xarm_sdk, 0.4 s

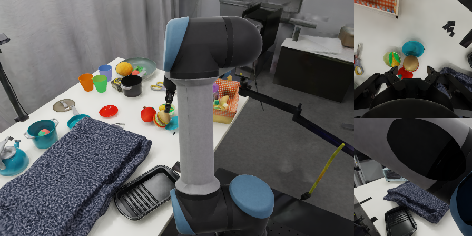R 494 -386 128, 16 7 -98, -44 90 0, 85. Camera -49 472 892, 38 -67 -64, -87 -50 0
arm.set_servo_cartesian([494.0, -386.5, 127.8, -179.8, 10.1, -153.6])
arm.set_gripper_position(847)

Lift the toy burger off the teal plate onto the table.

arm.set_servo_cartesian([498.7, -388.9, 107.9, -180.0, 14.7, -154.4])
arm.set_gripper_position(845)
